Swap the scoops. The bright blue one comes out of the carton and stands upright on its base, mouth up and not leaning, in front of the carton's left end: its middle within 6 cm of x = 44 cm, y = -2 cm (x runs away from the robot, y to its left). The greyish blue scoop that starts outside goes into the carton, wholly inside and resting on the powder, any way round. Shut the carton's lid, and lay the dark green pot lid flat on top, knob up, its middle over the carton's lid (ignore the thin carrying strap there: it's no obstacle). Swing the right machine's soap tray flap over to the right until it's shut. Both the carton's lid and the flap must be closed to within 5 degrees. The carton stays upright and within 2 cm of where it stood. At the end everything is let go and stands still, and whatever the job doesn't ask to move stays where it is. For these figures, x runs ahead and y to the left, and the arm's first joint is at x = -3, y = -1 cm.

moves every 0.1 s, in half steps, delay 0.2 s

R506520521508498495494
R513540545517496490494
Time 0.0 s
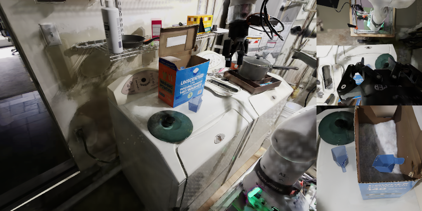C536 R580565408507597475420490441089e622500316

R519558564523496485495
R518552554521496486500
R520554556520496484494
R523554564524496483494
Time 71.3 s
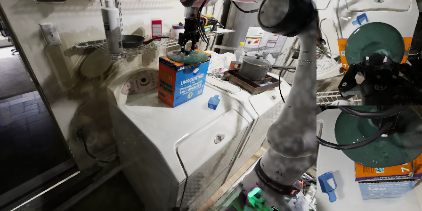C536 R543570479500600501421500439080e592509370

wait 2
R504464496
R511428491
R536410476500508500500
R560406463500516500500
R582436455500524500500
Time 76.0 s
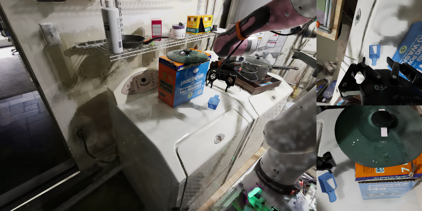C536 R589616449500600498414501550080e607498343

R499506512
R501502512
R501502512
R501502512
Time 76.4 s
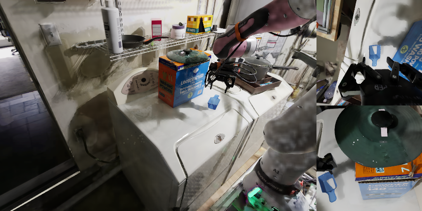C536 R589617449500600498414501551080e607498344

R501502508
R501502506
hold
hold
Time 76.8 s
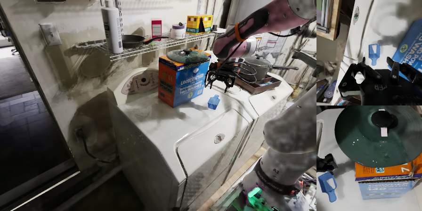C536 R589617451500600500414500552080e607498345

hold
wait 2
R500524502
R499550506
R499572508
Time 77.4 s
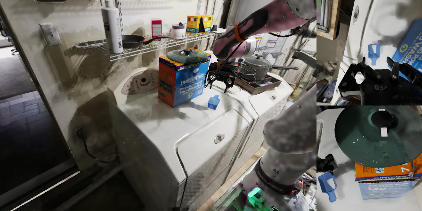C536 R589618451500600500414500552080e606499346

R499586508
R499584506
R498576504
R496558502
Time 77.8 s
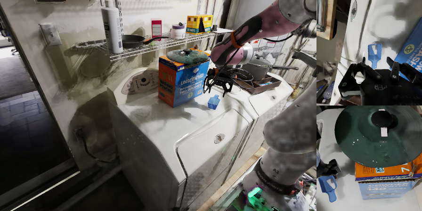C536 R589627452500600500414500552080e605500351

R496544502
R496530500
R496520500
R496512498
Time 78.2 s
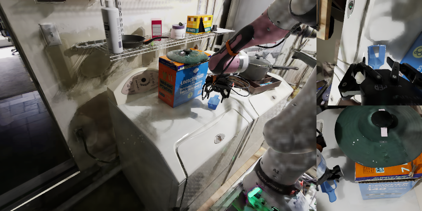C536 R589636452501600500414501552080e604501357

R496506498
R496502498500500502460
R496500498500498502460
R496500496500498502460
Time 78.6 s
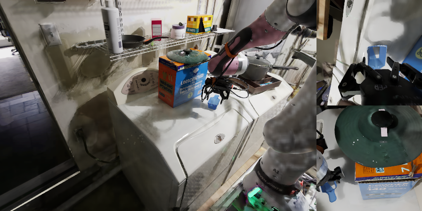C536 R589639453501600500414501552079e603502359

R496500496500498502460
R498500496500498502460
R498500496500498500460
R498500496500498500460
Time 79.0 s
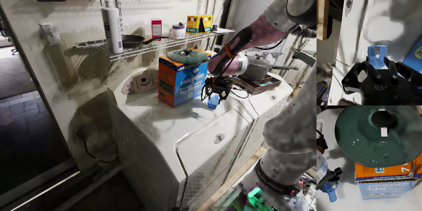C536 R589639453501600500415501552059e603502359

R500500496
R500500496
R500500496
R500500496
R493480489
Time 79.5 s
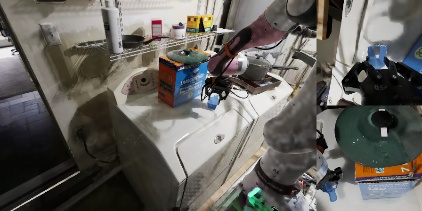C536 R589639453500600500414500552059e603502359

R486460483
R481442478
R481424474
R487436477
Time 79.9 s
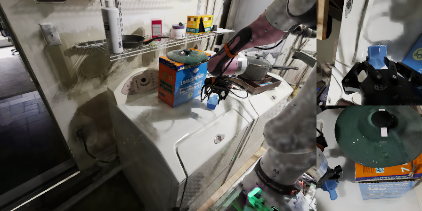C536 R587637452500600500413500550059e603501356

R496454482
R503472488498506498490
R505484491496506498490
R505488493496506498490
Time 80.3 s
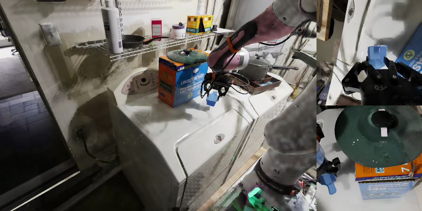C536 R584630450499600501413499549059e604500351

R504490498498506498490
R504490502
R502492504
R503494506
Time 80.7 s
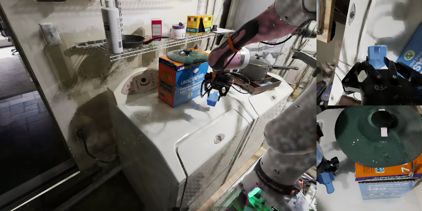C536 R585629448499600500414500551059e605499350

R503498506
R503500506
R503500506
R502502504
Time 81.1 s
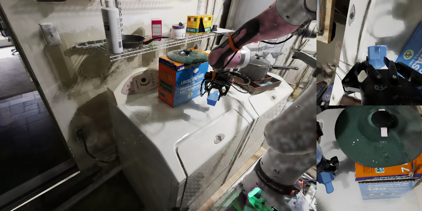C536 R585628448499600500415500552059e605499349

R502502504
R502504502
R502504502
R500504502
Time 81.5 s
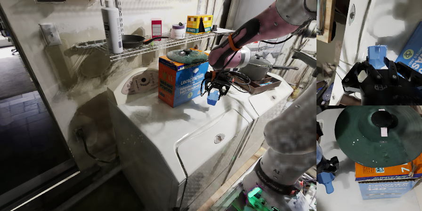C536 R585628448500600500414500552059e605499349

R476500484
R452498467
R432496451
R423492438
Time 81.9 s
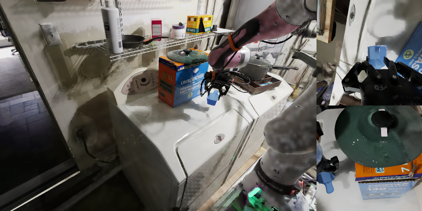C536 R583628448500600499415501552059e604499349

R422490430
R425488426
R426490428
R426494430
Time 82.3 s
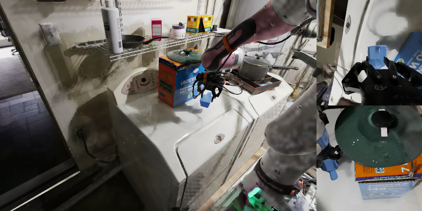C536 R570628441501600499414501552059e603499347

R433498437
R429506441
R426514448
R437514457
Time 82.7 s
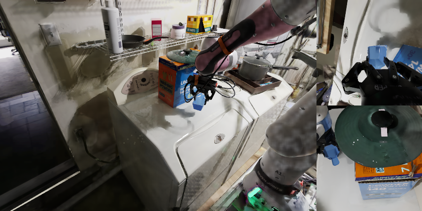C536 R560628434501600499414502551059e602498343

R436518463
R440522468
R441526474
R449526477
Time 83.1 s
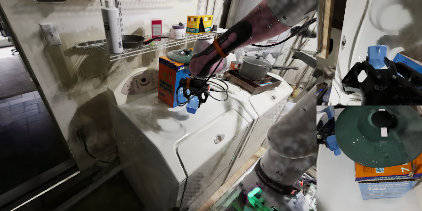C536 R549629427502600499414503551059e600498343

R464528486
R477528494
R484530498
R488530499
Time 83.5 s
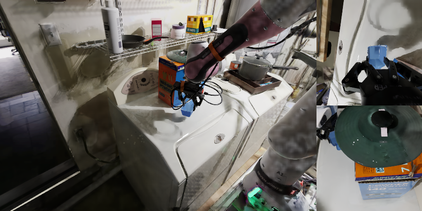C536 R544632424502600499414502551059e598499345

R490524499
R490522499
R490520499
R490520497
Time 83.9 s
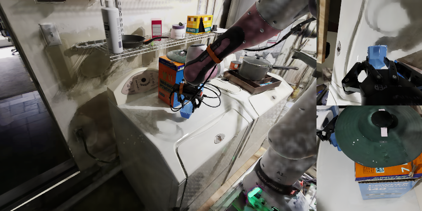C536 R543635424502600498414502552059e597499347

R490520497
R490520497
R492520497
R492518497
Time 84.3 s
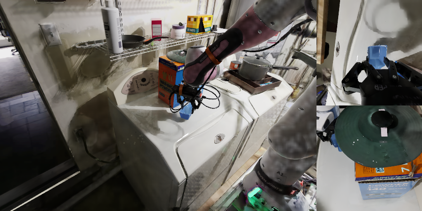C536 R542636424501600498414502552059e597500348

R494514499
R494510499
R494508499
R494506499
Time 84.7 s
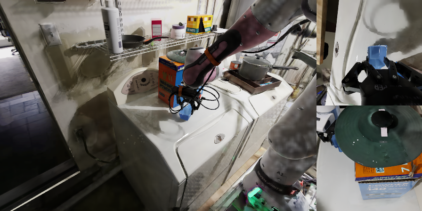C536 R542638424501600498414502552059e596500349

R494506499
R498508496
R502506496
R504504498
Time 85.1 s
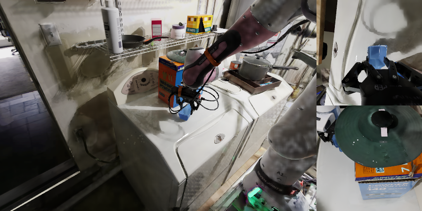C536 R541638425501600499414501552059e596500349

hold
R504500500
R504500500500500500523
R504500498500500500523
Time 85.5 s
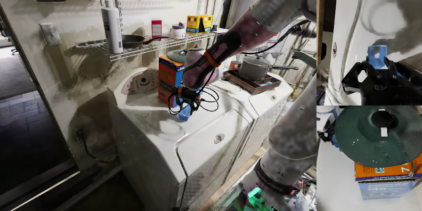C536 R541638424500600500414500552059e596500349

R504500498500500500523
R502500498500500500516
R500496500500498500507
R498496502
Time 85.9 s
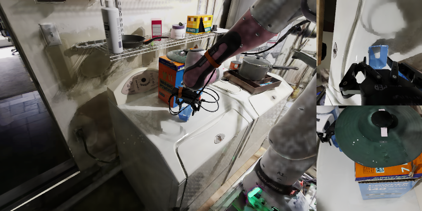C536 R542639424500600500414500552083e596500349

R498496502
R498496502
R498496502
R498496502
R498496502
R498496502
R500462498
R503430494
R505402487
R508386481
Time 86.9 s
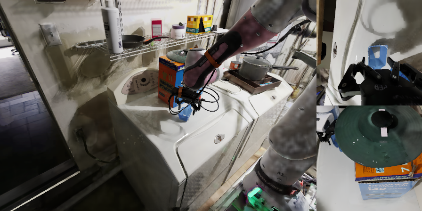C536 R541636424500600500414500551083e597499346

R508380477498500500507
R507382473496500500507
R503418475494502503505
R500456480494502503500
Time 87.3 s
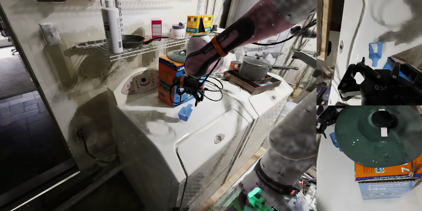C536 R542621424502600502414500551086e602498338

R498486484492500503500
R496504486492500503500
R496508486492500503500
R496508486492500503500
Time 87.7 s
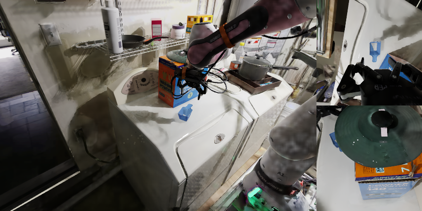C536 R543613423501600503414499551089e605497331

R497508490492500501500
R497506494
R498504498
R496502502
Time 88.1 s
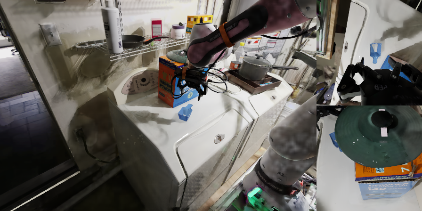C536 R543613421501600500414500551089e605497331

R496500502
R496498504
R496498504
R498498504
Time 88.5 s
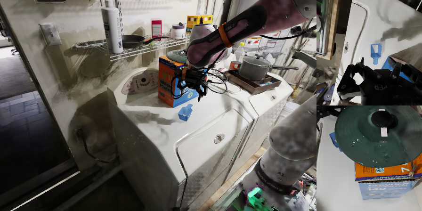C536 R543614421501600499414501551089e605497332

hold
hold
hold
hold
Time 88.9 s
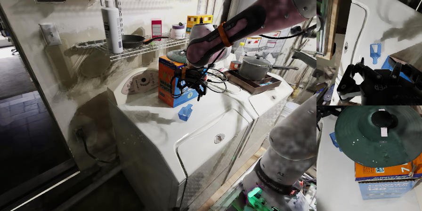C536 R542614421501600499414501551089e605497332

hold
hold
hold
hold
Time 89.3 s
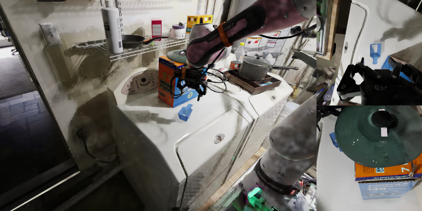C536 R542614421501600499414501551089e605497332

hold
hold
hold
hold
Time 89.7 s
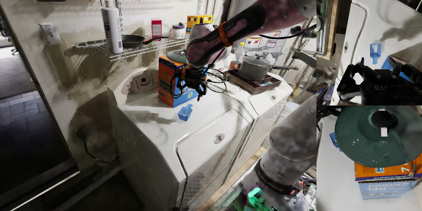C536 R542614421501600499414501551089e605497332

hold
hold
hold
